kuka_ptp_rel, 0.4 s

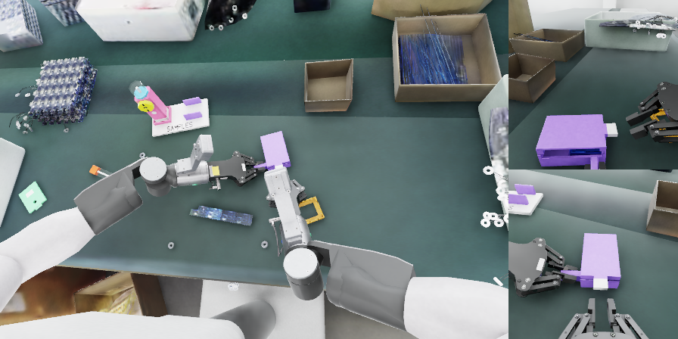R joints 35 59 -98 -120 61 -11 -54, 367 -131 43, 82 22 -53, 26 -97 0, 14. L joints -31 31 69 -75 -33 -3 -28, 415 -67 16, 24 -88 -41, -97 -26 0, 10. Camera 152 -204 737, 33 19 -92, 6 -98 -18

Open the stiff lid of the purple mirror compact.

R: PTP_REL {A1 -0.17, A2 -3.25, A3 0.49, A4 5.19, A5 1.00, A6 -1.13, A7 2.00}
R: GRIP(0.0)
L: GRIP(0.0)
